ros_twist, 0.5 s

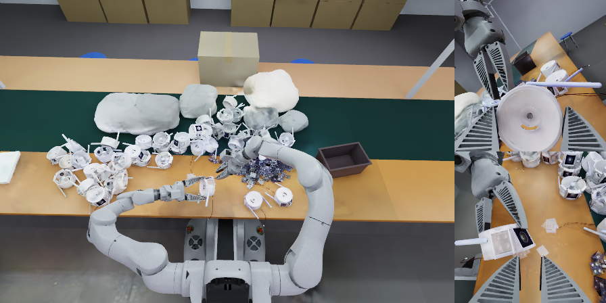R 542 51 185, -3 58 -82, 100 -1 -4, 32. L 480 120 150, 29 -93 -24, -82 -12 -55, 104. Camera -92 16 1373, 55 -1 -83, 1 -100 2

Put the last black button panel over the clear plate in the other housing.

right_twist: {linear: {x: 0.092, y: -0.068, z: -0.072}, angular: {x: -0.05, y: -0.02, z: -0.68}}
right_gripper: {position: 0.033}
left_twist: {linear: {x: 0.000, y: 0.000, z: 0.000}, angular: {x: 0.00, y: 0.00, z: 0.00}}
left_gripper: {position: 0.064}
